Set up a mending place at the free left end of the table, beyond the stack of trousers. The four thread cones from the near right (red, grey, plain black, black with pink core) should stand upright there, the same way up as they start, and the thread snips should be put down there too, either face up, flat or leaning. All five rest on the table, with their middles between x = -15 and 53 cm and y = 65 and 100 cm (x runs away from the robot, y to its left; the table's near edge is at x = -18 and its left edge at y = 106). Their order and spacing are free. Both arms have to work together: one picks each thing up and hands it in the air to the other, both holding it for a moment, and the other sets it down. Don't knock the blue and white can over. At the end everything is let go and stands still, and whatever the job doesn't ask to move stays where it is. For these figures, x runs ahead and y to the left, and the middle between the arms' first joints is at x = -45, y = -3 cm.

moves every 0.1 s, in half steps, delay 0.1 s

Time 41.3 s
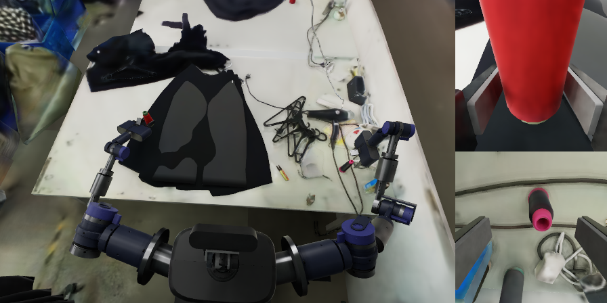C562 R671799395500600499497501600067e671769324 L382800462535543583592499461046e340792315

L377512540500488500490
L379512539500488500490
L378514537500488500490
L379514539500488500490
L387522537502490499490
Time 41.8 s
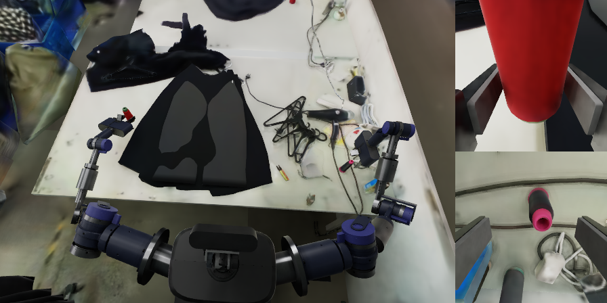C562 R671799395500600499497501600067e671769324 L350805472526544586596500471046e332786318

L395530535502490499490
L419542530499492498490
L442550526
L461554521
L471558518
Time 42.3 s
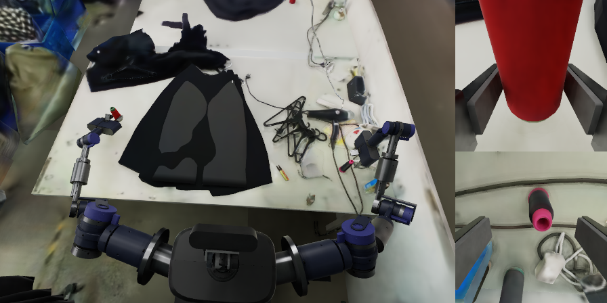C562 R671799395500600499497501600067e671769324 L330817479522544587597500476046e331782324

L486544511
L495530507
L497526504
L498528501
L501514502
